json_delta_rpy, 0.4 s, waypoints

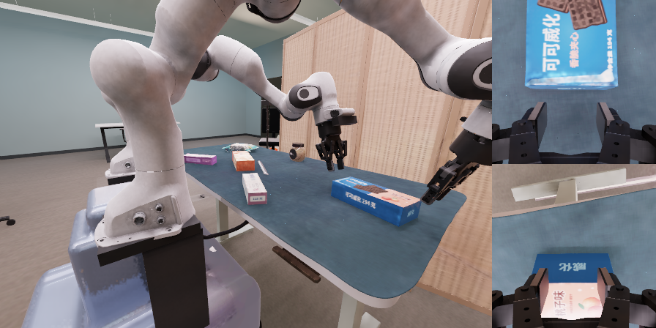R 532 -629 94, 3 34 -94, -100 9 0, 42. L 557 -355 95, -4 -34 -94, -100 9 0, 42. Camera -71 -750 291, 52 81 -27, 84 -54 0

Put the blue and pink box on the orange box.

{"right": {"position": {"x": 7.3, "y": 3.1, "z": -48.9}, "rotation": {"roll": 0.0, "pitch": -0.1, "yaw": 0.0}}, "left": {"position": {"x": 4.6, "y": -8.1, "z": -47.2}, "rotation": {"roll": 0.0, "pitch": 0.0, "yaw": 0.1}}}
